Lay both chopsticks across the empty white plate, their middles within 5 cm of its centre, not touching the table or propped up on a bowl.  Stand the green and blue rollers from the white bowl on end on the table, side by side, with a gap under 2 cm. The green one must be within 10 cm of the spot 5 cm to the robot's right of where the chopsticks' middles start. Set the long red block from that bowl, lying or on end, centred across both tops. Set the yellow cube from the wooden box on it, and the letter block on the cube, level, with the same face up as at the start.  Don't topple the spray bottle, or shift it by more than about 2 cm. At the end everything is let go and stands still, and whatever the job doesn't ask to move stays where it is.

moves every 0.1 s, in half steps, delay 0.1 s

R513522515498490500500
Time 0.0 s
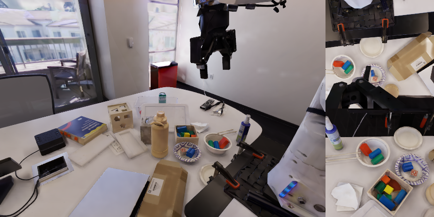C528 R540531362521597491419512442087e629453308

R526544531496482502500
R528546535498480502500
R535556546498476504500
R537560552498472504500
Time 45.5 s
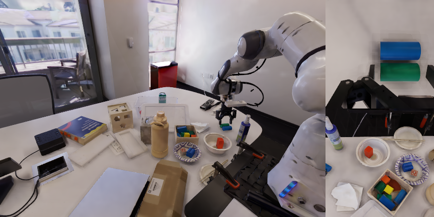C528 R614655486505596473402500481076e601511415

R500470498496510502500
R500460500494518504500
R500452506488532507500
R501450512486544507500
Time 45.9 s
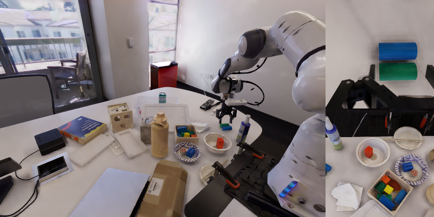C528 R614652486502596470401497485076e602510415

R503452514484550509500
R503458514484554509500
R505466512484554509500
R505472512482556507500
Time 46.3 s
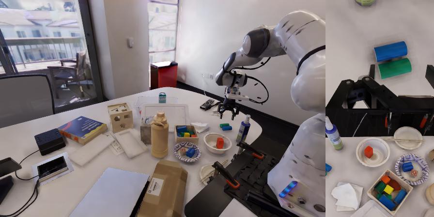C528 R614644487489593464401491508076e607510415

R509480510482556507500
R513486509482556507500
R519496509482556507500
R523502509480556507500
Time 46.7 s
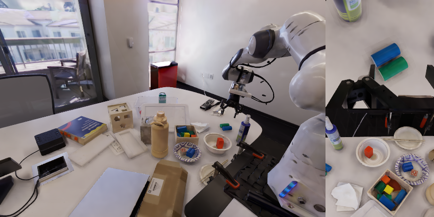C528 R616638487474588461407487534076e613511415

R527510509480556507509
R527518509480554507509
R525526509480554507506
R522532507478554507500
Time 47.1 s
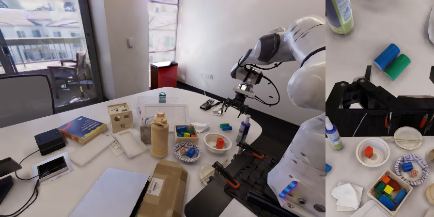C528 R620637487458583463420486558085e620515415

R516538505478556507500
R514542503478556507500
R508546500478556507500
R504546498476554507500
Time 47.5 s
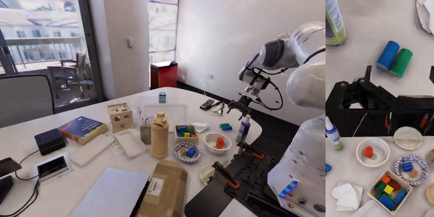C528 R623641487444577469439488578085e627521414

R502538500482540505500
R498536498484536503500
R494532500484532501500
R492532498484532501500
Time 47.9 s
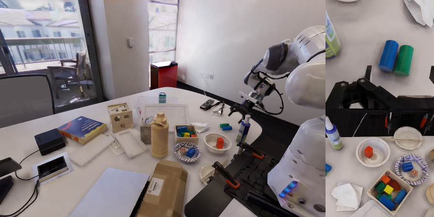C528 R624644486435571475456491589085e631524413

R494532496486528499500
R494534496486530501500
R494534496486534501500
R492536494484538501500
